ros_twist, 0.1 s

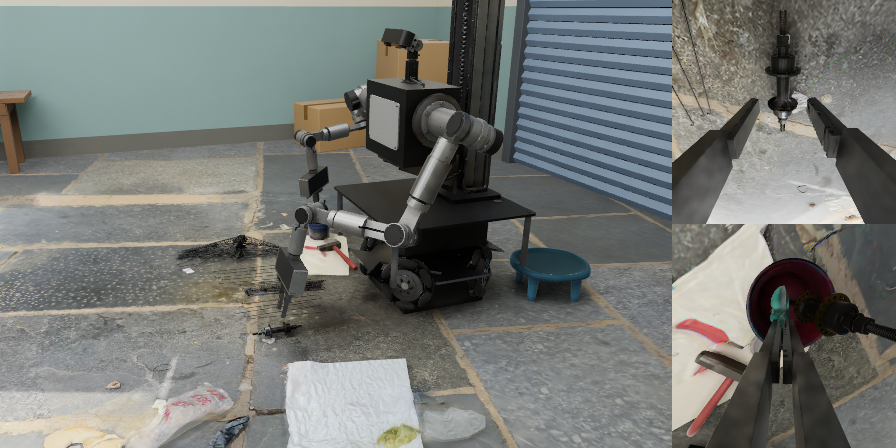R 119 -582 134, -12 -10 -99, -76 -63 16, 2. L 474 145 92, 21 -9 -97, 0 100 -9, 40. Camera 862 1675 937, -32 -88 -34, -94 34 0

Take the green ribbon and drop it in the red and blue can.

right_twist: {linear: {x: -0.003, y: -0.004, z: -0.118}, angular: {x: 0.00, y: 0.00, z: 0.00}}
right_gripper: {position: 0.000}
left_twist: {linear: {x: 0.000, y: 0.000, z: 0.000}, angular: {x: 0.00, y: 0.00, z: 0.00}}
left_gripper: {position: 0.040}
